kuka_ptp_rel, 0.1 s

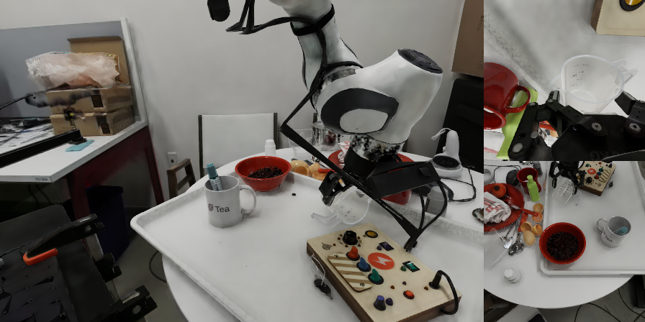R joints -22 60 11 -87 26 147 -107, 686 -84 45, 14 37 -92, -93 37 0, 83. Camera 155 -369 396, 59 71 -39, 75 -66 -7

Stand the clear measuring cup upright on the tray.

; hold
